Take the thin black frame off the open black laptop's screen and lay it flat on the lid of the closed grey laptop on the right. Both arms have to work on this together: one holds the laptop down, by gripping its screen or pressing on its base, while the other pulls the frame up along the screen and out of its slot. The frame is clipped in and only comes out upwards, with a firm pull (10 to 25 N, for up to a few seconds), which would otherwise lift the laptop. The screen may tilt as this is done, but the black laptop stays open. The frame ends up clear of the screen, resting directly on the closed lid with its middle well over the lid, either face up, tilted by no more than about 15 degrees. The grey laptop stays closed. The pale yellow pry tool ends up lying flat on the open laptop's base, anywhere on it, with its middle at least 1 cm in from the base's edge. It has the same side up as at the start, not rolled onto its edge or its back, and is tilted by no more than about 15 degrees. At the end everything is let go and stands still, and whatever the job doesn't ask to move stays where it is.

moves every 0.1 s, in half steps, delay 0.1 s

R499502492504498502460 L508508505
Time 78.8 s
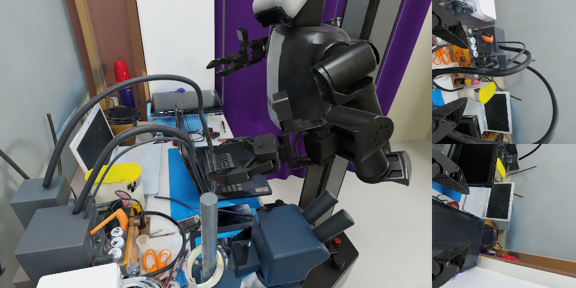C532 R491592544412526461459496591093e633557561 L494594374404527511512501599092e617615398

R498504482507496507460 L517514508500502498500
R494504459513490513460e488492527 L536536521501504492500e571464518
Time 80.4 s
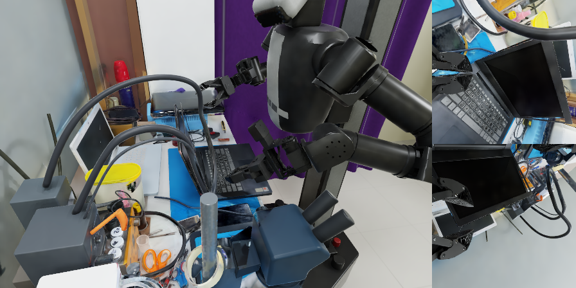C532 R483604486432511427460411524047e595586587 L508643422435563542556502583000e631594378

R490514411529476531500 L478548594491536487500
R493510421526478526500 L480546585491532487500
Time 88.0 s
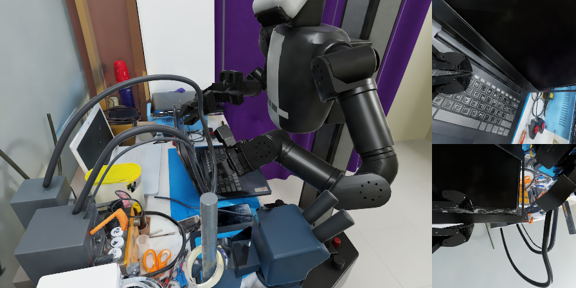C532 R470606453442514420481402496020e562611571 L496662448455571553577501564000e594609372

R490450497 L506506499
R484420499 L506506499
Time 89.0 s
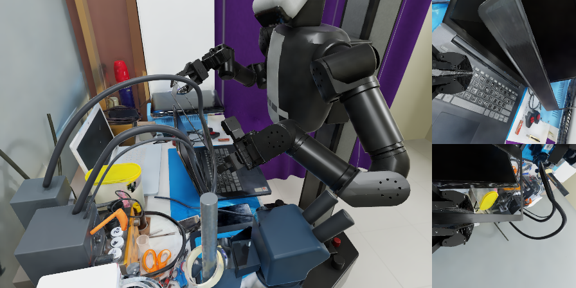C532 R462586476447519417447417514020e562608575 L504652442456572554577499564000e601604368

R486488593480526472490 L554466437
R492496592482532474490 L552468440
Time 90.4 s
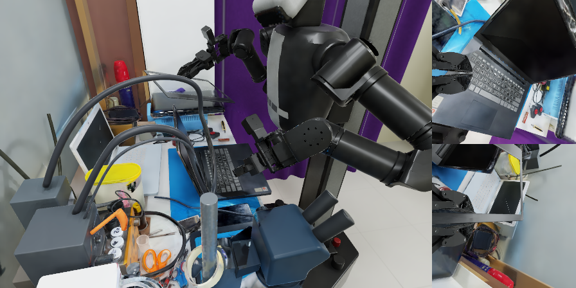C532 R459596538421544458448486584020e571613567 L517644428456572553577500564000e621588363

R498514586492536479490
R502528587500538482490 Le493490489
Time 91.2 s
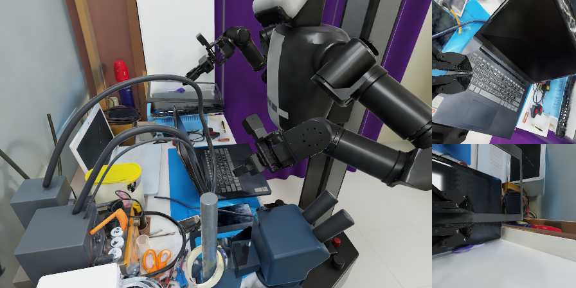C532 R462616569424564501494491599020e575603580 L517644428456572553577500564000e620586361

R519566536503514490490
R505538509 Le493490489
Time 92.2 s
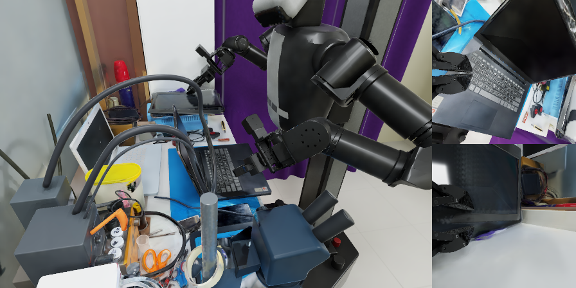C532 R464627574427568506499490600033e584597584 L517644428456572553577500564000e619585360

hold
hold
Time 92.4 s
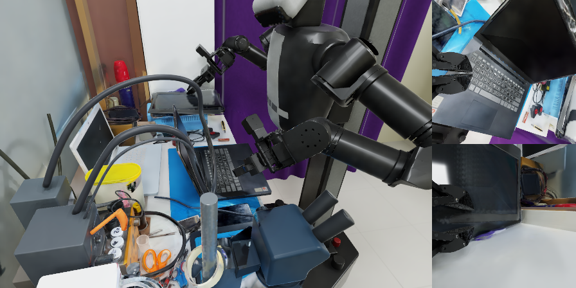C532 R464627574427568506499490599033e585597584 L517644428456572553577500564000e619585360

hold
hold
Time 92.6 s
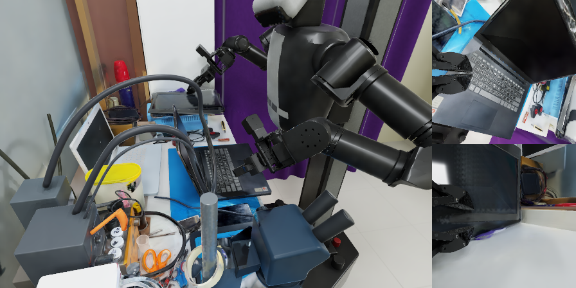C532 R464626574427568507500490599033e585597583 L517644428456572553577500564000e619585360

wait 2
R504490498
R510480497
R525464494500494500500e524466520
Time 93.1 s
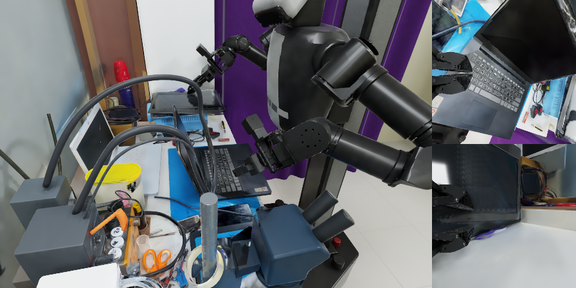C532 R465625574427568507500490599033e585596584 L517644428456572553577500564000e619585360

R537454495500492502500e544448524
R562472504502478502500
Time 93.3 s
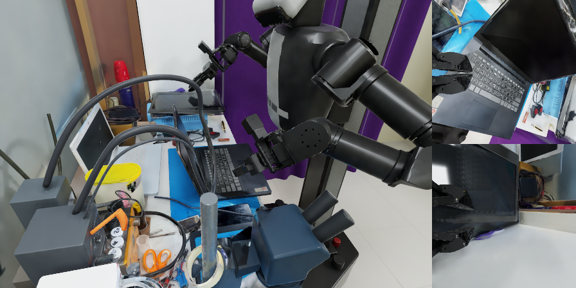C532 R468621573426567505497491600033e588594585 L517644428456572553577500564000e619585360

R578490507502466504500
R597502515503458506500e667402449
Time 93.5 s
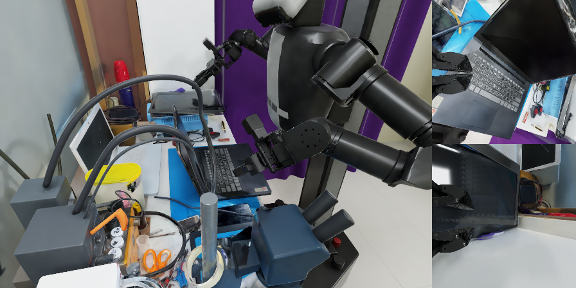C532 R474618572424565495486491599033e599587584 L517644428456572553577500564000e619585360

R613512512505450507500e666378437
R627526513508444503500e637382430
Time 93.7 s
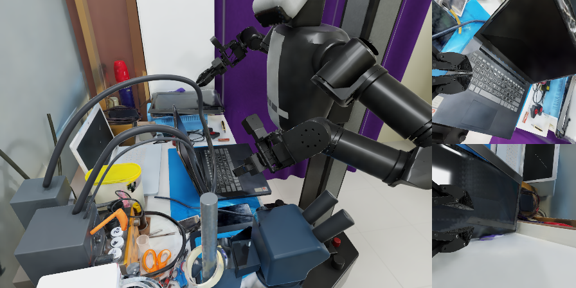C532 R481616573422560483471489595033e613578578 L517644428456572553577500564000e619585360

R631536518508446499500e592410440
R619536521504454498500
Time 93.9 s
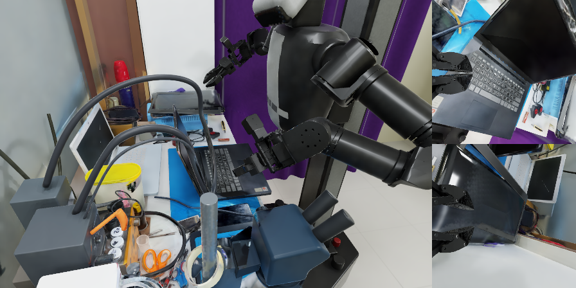C532 R494618573426560469451485586033e623570572 L517644428456572553577500564000e619585360

R605528517500456502500
R597524517500456504500
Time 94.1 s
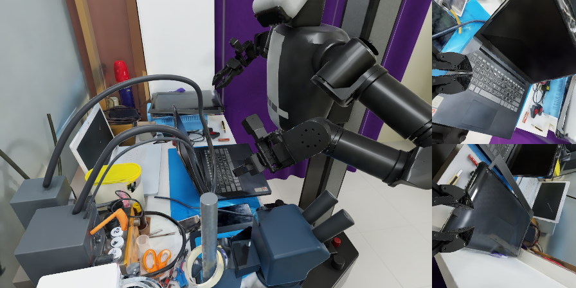C532 R502620574431559460440484579033e627567569 L517644428456572553577500564000e619585360

R591524518502458504500e495492510
R565536512501456506500e475508534
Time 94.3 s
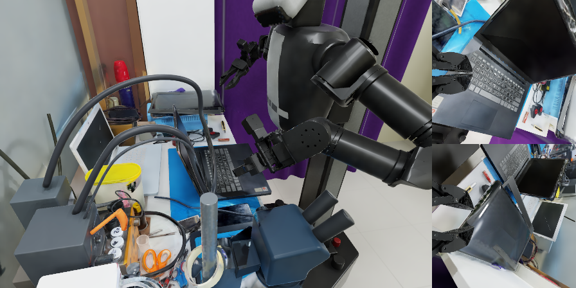C532 R514621575438558446426481564033e626566570 L517644428456572553577500564000e619585360

R546550506502454504500
R518562500499454506500
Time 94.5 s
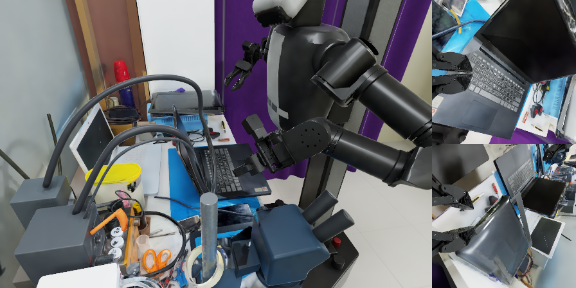C532 R519625575445557439418479554033e624568573 L517644428456572553577500564000e619585360

R498568496499454508500
R491572493499454508500
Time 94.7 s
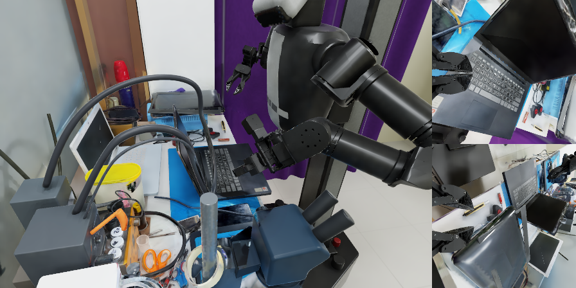C532 R520632575458556429409476535033e615575579 L517644428456572553577500564000e619585360

R491572493499454508500
R489572493501458506500
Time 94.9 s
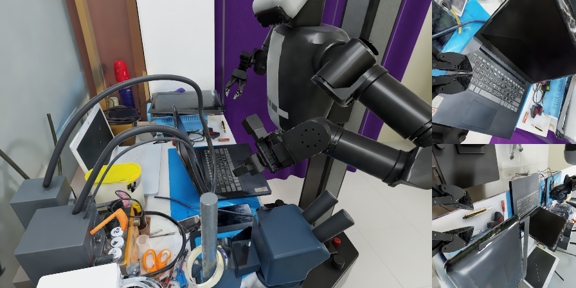C532 R520640574469555423405473518033e605581584 L517644428456572553577500564000e619585360

R483568490499462506500e393524547
R479562488500476504500e410510538
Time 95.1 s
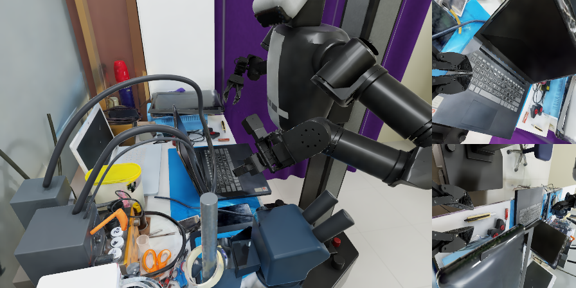C532 R519646573478554419405470505033e595584588 L517644428456572553577500564000e619585360

R481560490500488498500
R489544491500494496500
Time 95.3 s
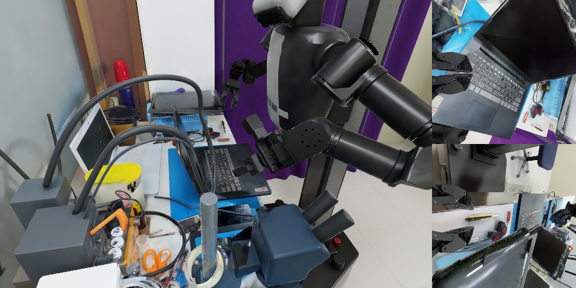C532 R517652572482555418405470501033e588586590 L517644428456572553577500564000e619585360

R487526493
R492512495e483492511
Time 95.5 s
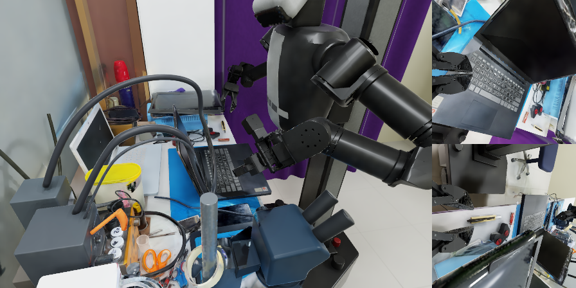C532 R516654572483555418404471500033e586587590 L517644428456572553577500564000e619585360

R498506498e491488511
R504504500
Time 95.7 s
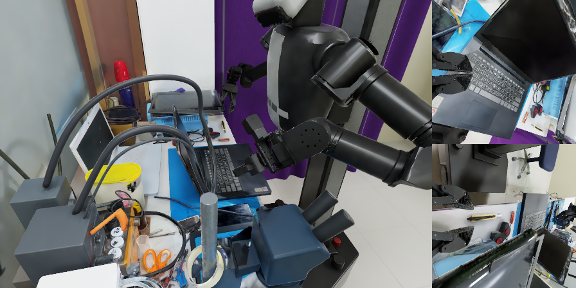C532 R515655571483555418405470500033e584587591 L517644428456572553577500564000e619585360

R504504500
hold
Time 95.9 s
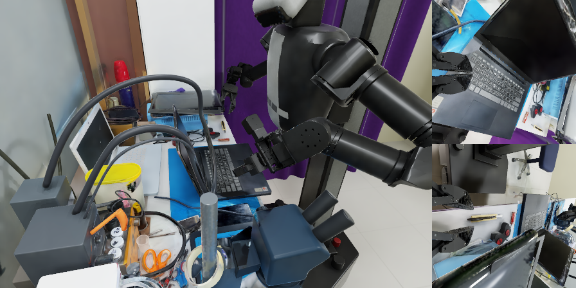C532 R515655571483555418404471500033e584587591 L517644428456572553577500564000e619585360

hold
hold
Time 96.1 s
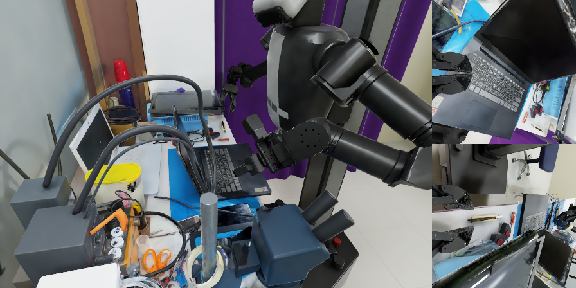C532 R515655571483555418404471500033e584587591 L517644428456572553577500564000e619585360

hold
R495504484
R493510465500502500500
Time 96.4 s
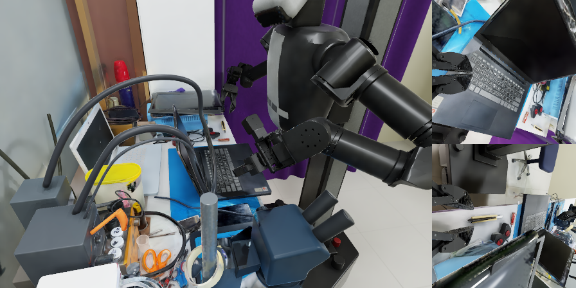C532 R515656571483555418404471500033e585587591 L517644428456572553577500564000e619585360

R492514449
R491516443
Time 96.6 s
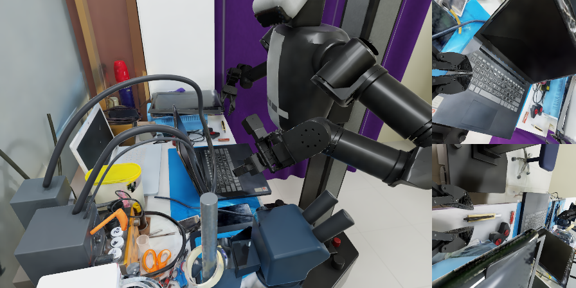C532 R514657567483555418404471501033e586587590 L517644428456572553577500564000e619585360

R489518443
R491520443500502502500
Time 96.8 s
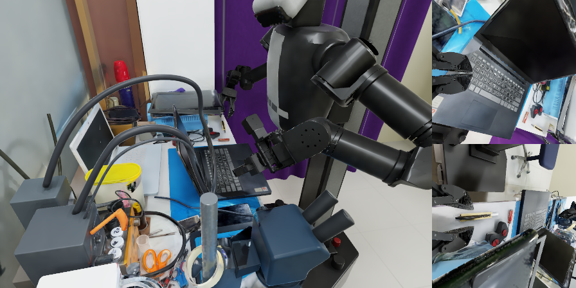C532 R513659561483555419404471501033e587588589 L517644428456572553577500564000e619585360

R495520461
R500518478
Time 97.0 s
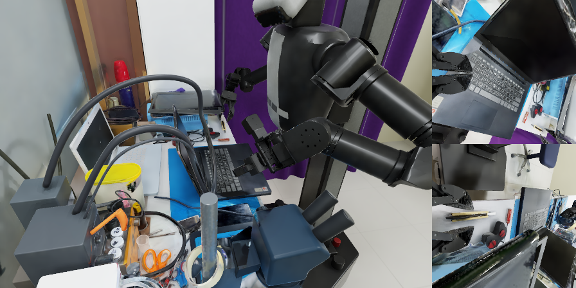C532 R512661556482555419404470501033e589590587 L517644428456572553577500564000e619585360

R499518490
R499518494
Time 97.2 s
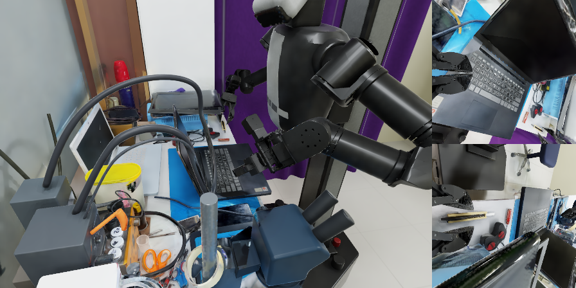C532 R512663554482555419405470501033e589591587 L517644428456572553577500564000e619585360

R498510496
R500504498
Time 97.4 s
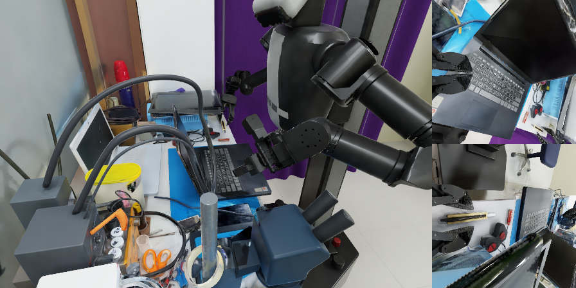C532 R512664554482555419405470501033e588592586 L517644428456572553577500564000e619585360

R500502500500500500467
R500502500500500498467
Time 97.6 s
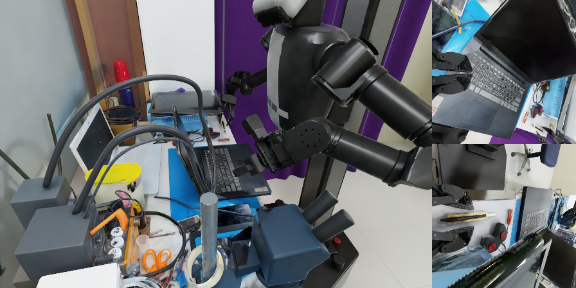C532 R512664554481555419405470502026e588592586 L517644428456572553577500564000e619585360

R500502500500500498475
R502502498500500500481
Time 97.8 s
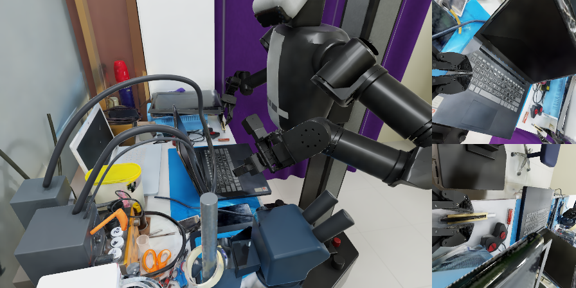C532 R511664554482555419404471502020e588592586 L517644428456572553577500564000e619585360

R502502498500500500481
R502502500500500500481
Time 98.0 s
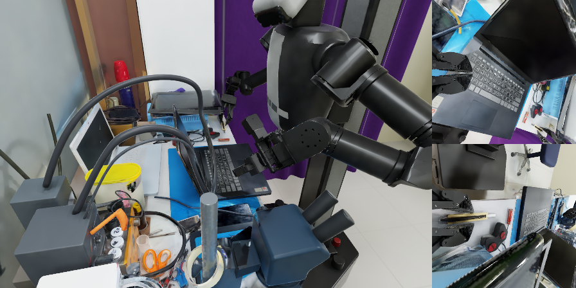C532 R512664554481555419405470502020e588592586 L517644428456572553577500564000e619585360

R504490500
R508478501
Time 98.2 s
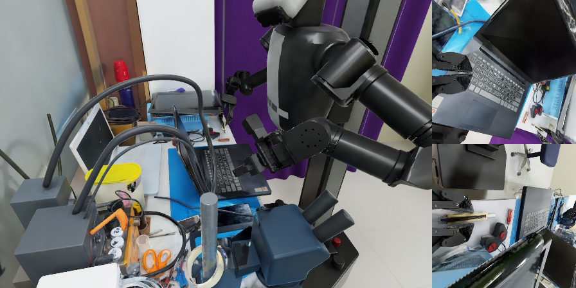C532 R512664554482555419404471502020e589591586 L517644428456572553577500564000e619585360

R508468501
R508466501
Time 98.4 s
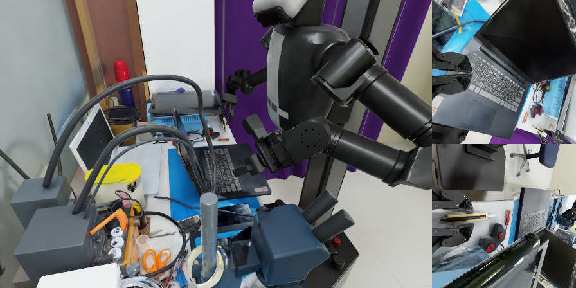C532 R513661554482555419404471502020e591590587 L517644428456572553577500564000e619585360

R504478502
R500490502
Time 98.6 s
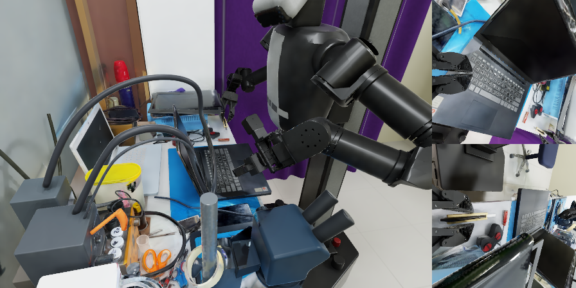C532 R514659554482555419404471501020e592588587 L517644428456572553577500564000e619585360

R498496502
R498496502
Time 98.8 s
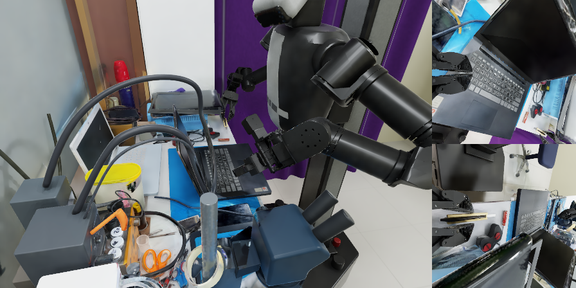C532 R514659554482555419404471502020e592588587 L517644428456572553577500564000e619585360

R496494502
R496494502
R498496500
hold
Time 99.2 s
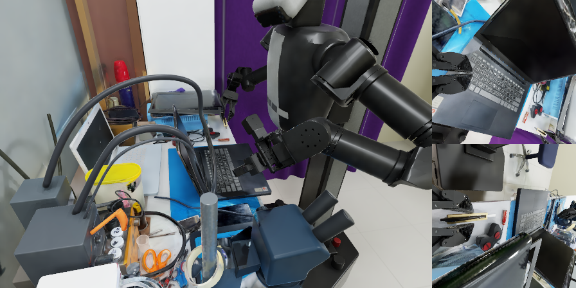C532 R514659554482555419404471501020e592588587 L517644428456572553577500564000e619585360

hold
R509494487
R521486472
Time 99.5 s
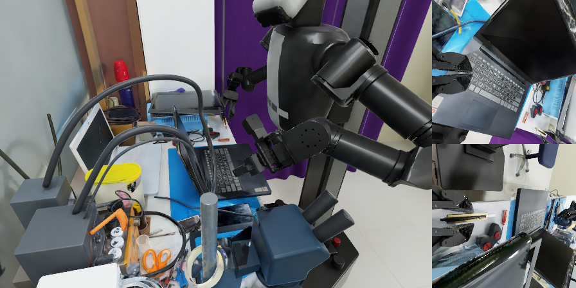C532 R514658553481555419405470502020e594587587 L517644428456572553577500564000e619585360

R537482441
R546478418
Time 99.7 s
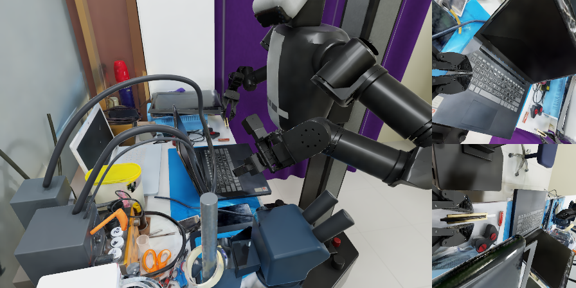C532 R517656548481555419405470502020e598586585 L517644428456572553577500564000e619585360

R538484393
R523492380
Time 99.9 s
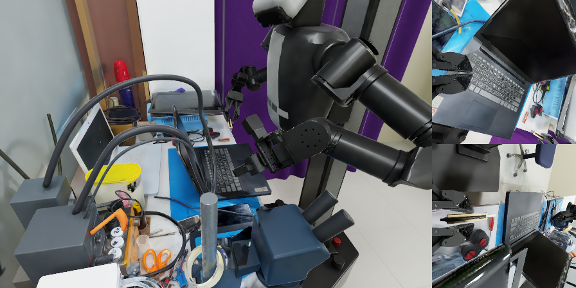C532 R520655541481555419404470502020e603585583 L517644428456572553577500564000e619585360

R517494373
R517496373
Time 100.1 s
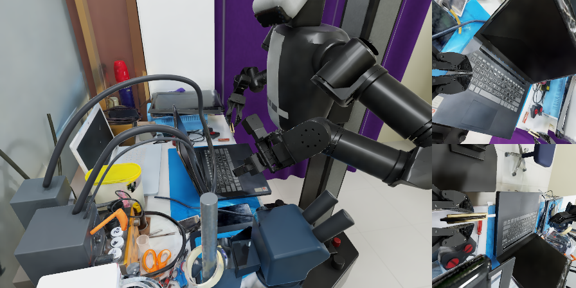C532 R522655529481556419404470502020e608585579 L517644428456572553577500564000e619585360

R515496373
R513496373
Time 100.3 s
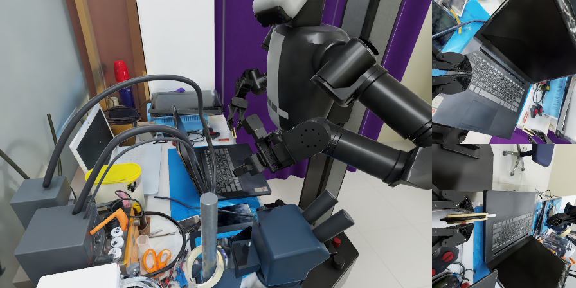C532 R523655517481556419404471502020e611586576 L517644428456572553577500564000e619585360

R511496376e511518471
R511494380e506522472
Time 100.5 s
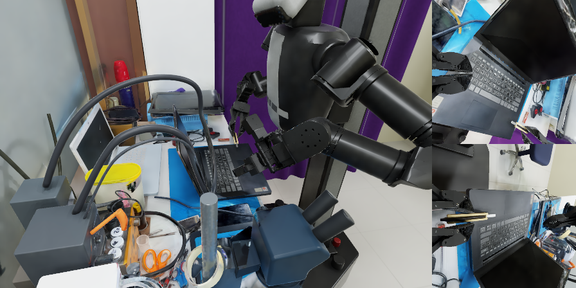C532 R524655502481556419404471502020e613589571 L517644428456572553577500564000e619585360

R509502402
R501508422
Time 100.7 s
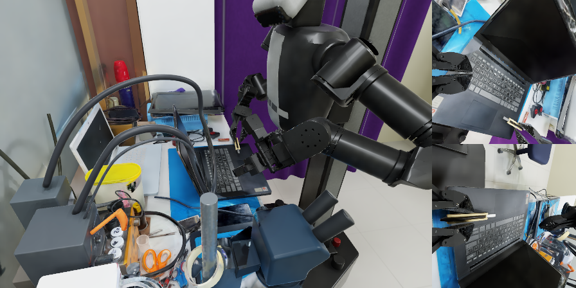C532 R525655492481556419404471502020e613591569 L517644428456572553577500564000e619585360

R496516449
R497516466
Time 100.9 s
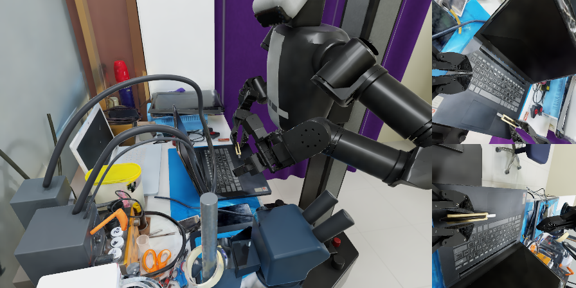C532 R525657488481555419404470502020e613593567 L517644428456572553577500564000e619585360

R499516486
R501510494
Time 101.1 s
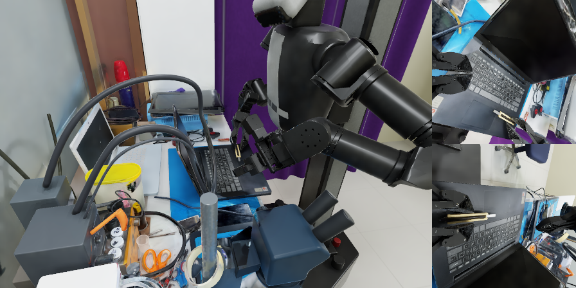C532 R525658485481555419405470502020e612594566 L517644428456572553577500564000e619585360

R500506498
Re493500507
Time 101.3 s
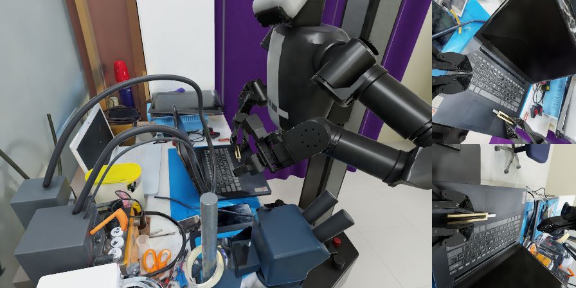C532 R525659485481555419404470502020e612595566 L517644428456572553577500564000e619585360

Re493500507
hold
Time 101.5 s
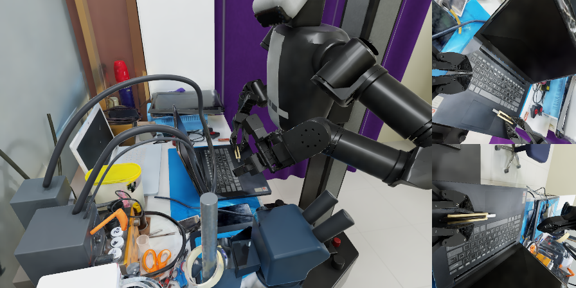C532 R524659485481555419405470502020e612595566 L517644428456572553577500564000e619585360

hold
hold
